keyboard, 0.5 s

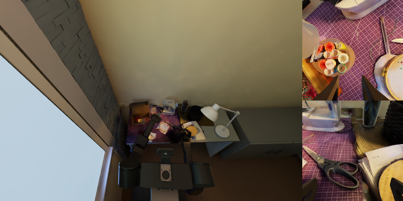R 300 1147 523, 2 37 93, 100 -2 -1, 99. L 44 1123 657, 11 84 53, 79 25 -56, 31. Camera 1216, -1 78 63, 100 2 0

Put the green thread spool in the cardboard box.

-
